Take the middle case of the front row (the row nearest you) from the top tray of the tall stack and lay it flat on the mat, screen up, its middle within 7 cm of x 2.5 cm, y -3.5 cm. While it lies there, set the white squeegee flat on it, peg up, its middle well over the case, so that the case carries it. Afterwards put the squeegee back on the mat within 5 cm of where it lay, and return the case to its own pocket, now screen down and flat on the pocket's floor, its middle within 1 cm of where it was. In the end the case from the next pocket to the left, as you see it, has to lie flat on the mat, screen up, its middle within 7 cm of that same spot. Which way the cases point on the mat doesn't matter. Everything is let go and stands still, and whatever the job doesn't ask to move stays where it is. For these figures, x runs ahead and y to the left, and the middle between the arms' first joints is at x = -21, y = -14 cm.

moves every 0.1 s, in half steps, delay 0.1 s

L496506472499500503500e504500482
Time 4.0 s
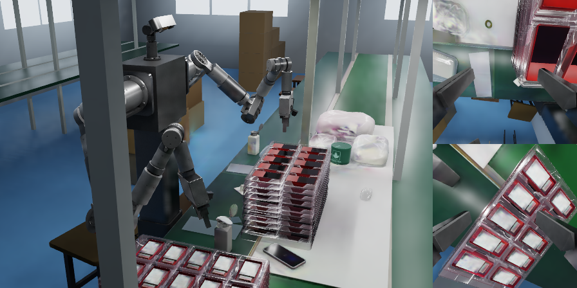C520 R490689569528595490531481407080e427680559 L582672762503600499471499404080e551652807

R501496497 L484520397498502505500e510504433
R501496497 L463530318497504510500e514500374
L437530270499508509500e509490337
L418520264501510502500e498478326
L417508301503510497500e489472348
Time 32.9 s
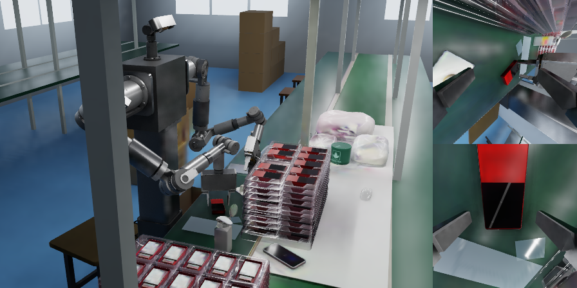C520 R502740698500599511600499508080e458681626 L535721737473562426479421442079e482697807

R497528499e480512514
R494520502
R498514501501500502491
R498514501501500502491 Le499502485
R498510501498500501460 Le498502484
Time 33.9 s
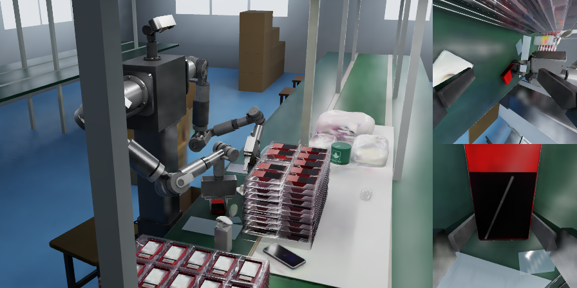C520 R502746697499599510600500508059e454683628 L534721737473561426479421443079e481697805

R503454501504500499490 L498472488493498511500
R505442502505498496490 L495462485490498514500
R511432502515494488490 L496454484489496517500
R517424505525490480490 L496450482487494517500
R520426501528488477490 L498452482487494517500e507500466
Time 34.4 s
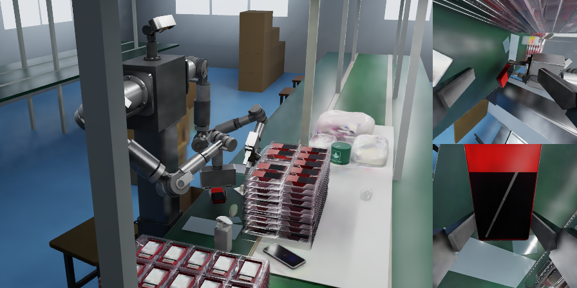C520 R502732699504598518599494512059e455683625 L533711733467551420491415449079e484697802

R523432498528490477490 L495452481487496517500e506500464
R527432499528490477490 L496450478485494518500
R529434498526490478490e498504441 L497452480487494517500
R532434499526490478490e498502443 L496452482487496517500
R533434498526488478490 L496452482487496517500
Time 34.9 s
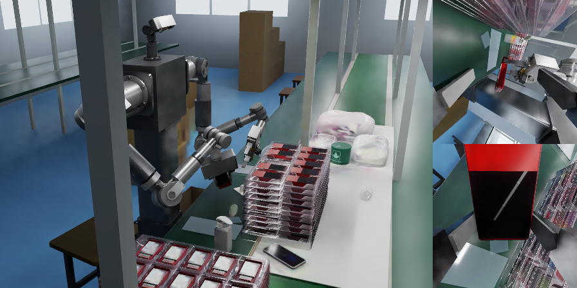C520 R509712701521587545593469517059e452686611 L531698728464535414509409460079e485697795

R533434498528490477490 L496454482487496517500
R533436498528492477490 L495452481487496517500
R532436499527490480490 L499452481487494517500
R532436499527490480490 L502452482487494517500
R538438499527490480490 L506452481487496517500
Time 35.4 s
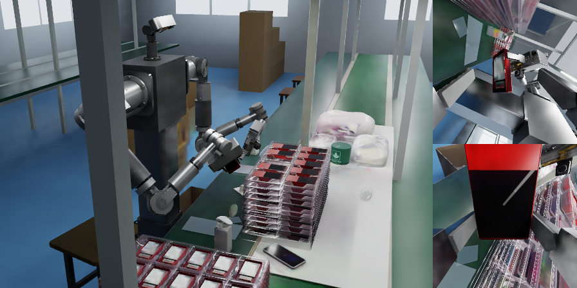C520 R518693702531565569582445515058e449687602 L530685724463518409527408471079e485697790

R540440500529490479490 L510452479487496517500
R546444498529490479490 L515452482487496517500e507498495
R549446499527490480490 L517452481487496517500e509498501
R551450500527490480490 L524456483493496511500
R554452502527490480490 L525456482
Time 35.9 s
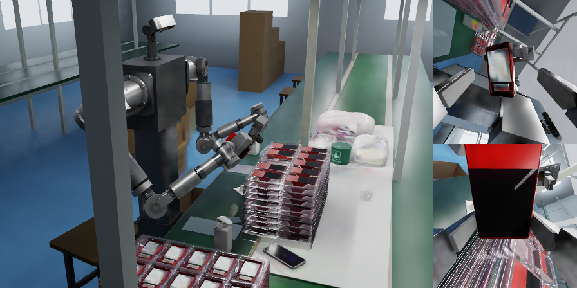C520 R530676703534537587566425506058e447688599 L534671718466501406543411484079e487696787

R556454503527490480490 L532452482
R559454504529490479490 L536452481
R559454504529490481490 L537452480e553486504
R559454504529488481490 L537452480e553484506
R548468504520492486490 L527466488
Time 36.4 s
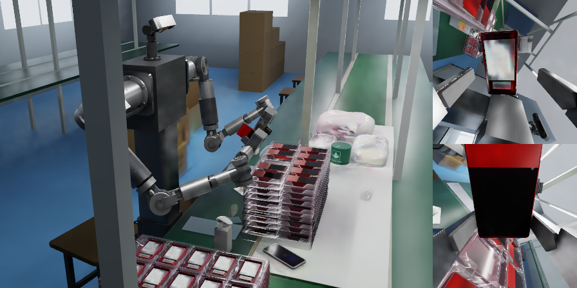C520 R545664703529506596549414490058e451686605 L543659713466499406544412485079e497694785

R534476505514496493490 L518474491
R514486503507498495490 L509486495
R504494501 L504496499
hold
hold
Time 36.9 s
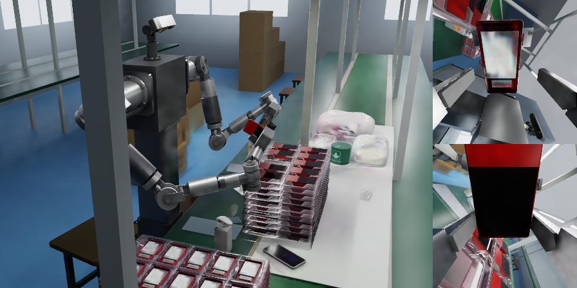C520 R551660703526496596545412484058e456683611 L546654711466499406544411485079e503692784

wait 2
L492504490
L487510481501498502500
L488508483
L489504483
L489502476e493504505
L488500473e492504507
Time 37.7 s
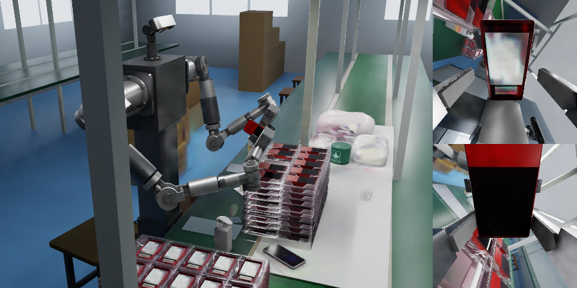C520 R551660703526496596545412484058e456683611 L544656707467500406545412484079e500692783

L491504486
Re504498488 L495502491501500502491
Re505498485 L495500487501500502491
L495500491500500500460
L497500497500500500460e503502520
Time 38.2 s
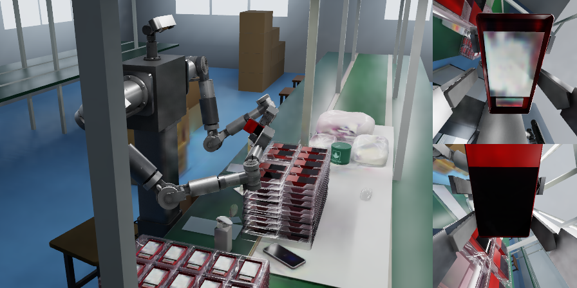C520 R551659703526495597544412484058e457683610 L543656703467500406545412484065e499693783

L500500500500500500460e504502522
L499504503502502499460
R500500500500500500523 L500502500502500499460
R500500500500500500523
R501500502500500500515
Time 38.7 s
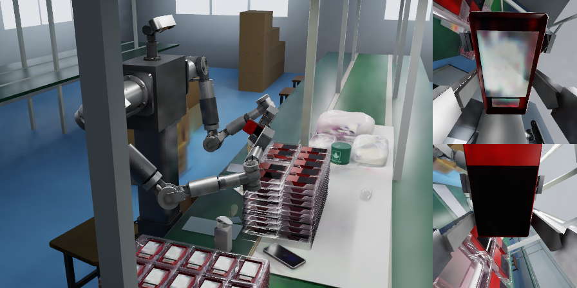C520 R551660703526495596544412484073e457683609 L543656703467500406546412484058e499693785

hold
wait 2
R496500489
R492500477
R490502474 L506506500510504492490
R492502473 L512514498522508485490
